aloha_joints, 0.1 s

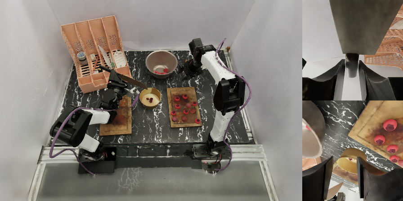R joints 12 110 99 -63 -5 76, 403 -178 156, 25 12 -96, -86 -42 -28, 41. L joints -26 85 22 66 -17 109, 381 208 226, 99 -16 4, 9 30 -95, 22. Camera -203 23 971, 48 -1 -88, -4 -100 -1
[-0.456, 1.481, 0.375, 1.147, -0.295, 1.899, 0.24, 0.203, 1.922, 1.731, -1.100, -0.082, 1.318, 0.45]

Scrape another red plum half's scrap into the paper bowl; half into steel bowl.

[-0.456, 1.481, 0.375, 1.147, -0.295, 1.899, 0.00, 0.171, 1.884, 1.608, -1.151, -0.062, 1.244, 0.46]
